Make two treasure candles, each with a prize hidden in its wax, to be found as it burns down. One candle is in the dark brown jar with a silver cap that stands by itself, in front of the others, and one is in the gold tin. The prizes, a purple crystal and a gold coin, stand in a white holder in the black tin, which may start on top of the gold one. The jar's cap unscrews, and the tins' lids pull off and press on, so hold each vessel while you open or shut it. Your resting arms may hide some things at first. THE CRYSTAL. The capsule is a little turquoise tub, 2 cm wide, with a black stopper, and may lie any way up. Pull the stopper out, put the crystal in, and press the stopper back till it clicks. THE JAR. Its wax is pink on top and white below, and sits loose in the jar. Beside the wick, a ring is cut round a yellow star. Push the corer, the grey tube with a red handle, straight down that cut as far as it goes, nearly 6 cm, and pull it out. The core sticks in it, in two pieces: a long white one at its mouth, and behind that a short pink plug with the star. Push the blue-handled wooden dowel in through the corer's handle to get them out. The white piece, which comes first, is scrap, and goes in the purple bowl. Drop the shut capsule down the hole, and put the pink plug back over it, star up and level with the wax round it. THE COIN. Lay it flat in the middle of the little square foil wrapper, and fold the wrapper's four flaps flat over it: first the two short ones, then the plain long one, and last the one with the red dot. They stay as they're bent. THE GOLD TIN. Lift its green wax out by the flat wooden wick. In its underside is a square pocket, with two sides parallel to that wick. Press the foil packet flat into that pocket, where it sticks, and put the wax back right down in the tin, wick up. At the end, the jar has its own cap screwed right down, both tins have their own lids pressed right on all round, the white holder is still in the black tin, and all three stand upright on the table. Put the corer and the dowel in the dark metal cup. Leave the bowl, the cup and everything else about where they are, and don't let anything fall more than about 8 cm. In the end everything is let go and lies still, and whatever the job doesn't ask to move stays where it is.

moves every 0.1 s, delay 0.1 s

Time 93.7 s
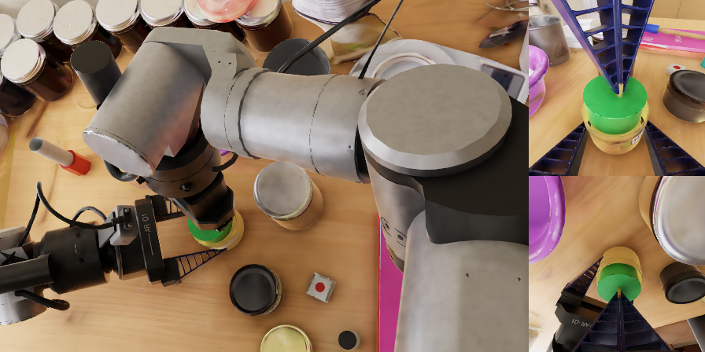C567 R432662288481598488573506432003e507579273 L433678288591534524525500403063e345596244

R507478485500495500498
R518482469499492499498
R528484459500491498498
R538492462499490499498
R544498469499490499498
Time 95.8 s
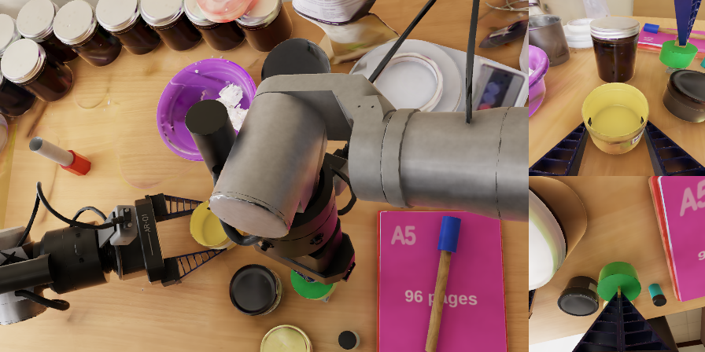C567 R468668266492598482590499456003e534579265 L433678288591534524526500403063e345596244

R500506499
R500507499
R500507499
R500506500
R500506500
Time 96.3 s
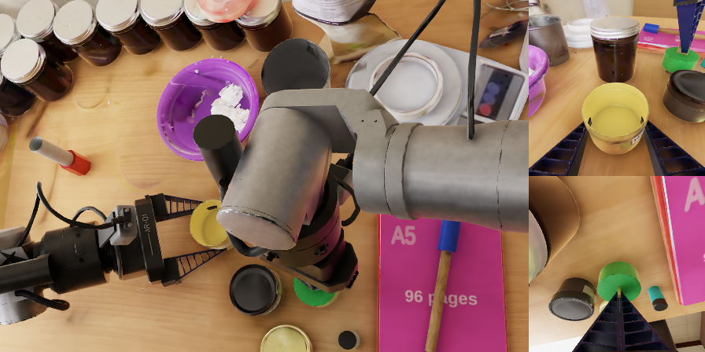C567 R468671266491598482590500456003e534581264 L433678288591534524526500403063e345596244

R500507500
R501507500
R501504499
R501504499
R501504499
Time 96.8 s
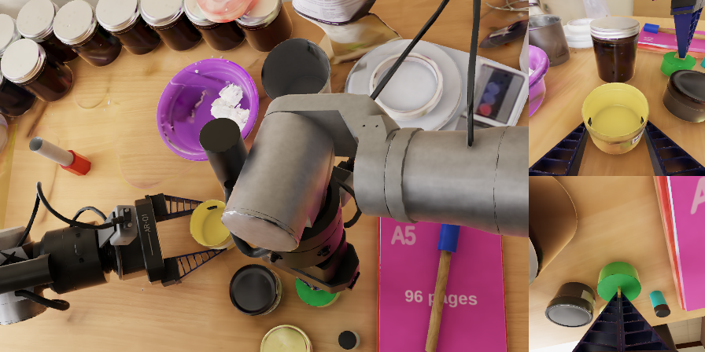C567 R468674266491598482590500456003e534582264 L433678288591534524526500403063e345596244

R500502499
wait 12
R500493499
R500485499
R497470503500505500498
R494459505501509500498
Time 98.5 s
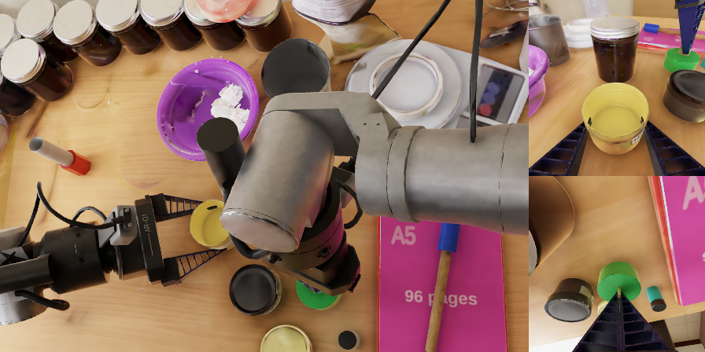C567 R468668265491598481588498452003e533579265 L433678288591534524526500403063e345596244

R482455511502511501498
R472455516501512501498
R462467523501512501498
R456479528501513500498
R454493528500514500498
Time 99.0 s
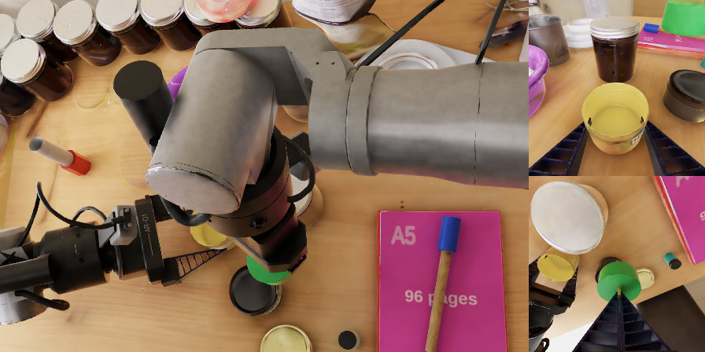C567 R453650274487598484574499433003e526574270 L433678288591534524526500403063e345596244

R453502529501514500498
R456514527501514500498
R458521526500513501498
R476520516499509500498
R491514508500506500498
